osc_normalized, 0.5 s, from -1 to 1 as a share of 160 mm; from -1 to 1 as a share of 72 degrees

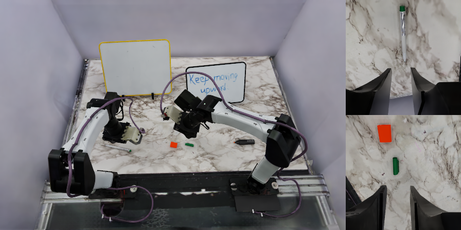R 214 -25 124, 10 35 -93, 97 -24 1, 31. L 199 292 110, -7 -13 -99, -97 26 3, 27. Camera -175 50 956, 50 -1 -87, -2 -100 0

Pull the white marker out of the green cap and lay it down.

[-0.001, 0.001, 0.003, 0.003, -0.003, 0.000, 0.27, -0.002, 0.000, 0.003, -0.003, 0.002, 0.000, 0.36]
